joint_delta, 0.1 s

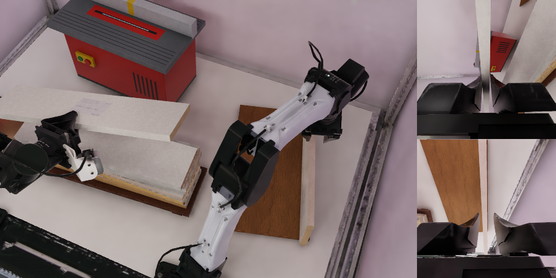R joints -27 112 105 -62 -14 -35, 397 -483 165, 44 4 -90, 18 -98 4, 31. L joints -91 78 67 -24 -69 43, 162 10 307, 93 -30 -20, -26 -17 -95, 15. Camera -309 -439 1073, 55 18 -82, 31 -95 0

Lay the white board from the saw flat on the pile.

R502503474510505499499 L490547409557441480485
